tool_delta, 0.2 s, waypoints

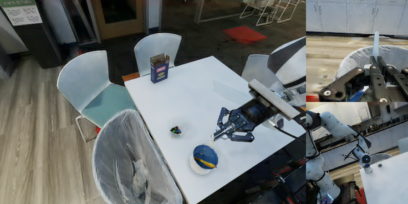R 208 420 223, -85 32 -42, -45 -3 89, 8. Camera 662, 2 76 65, 100 -2 0

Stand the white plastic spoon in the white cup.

R462489520501497503492
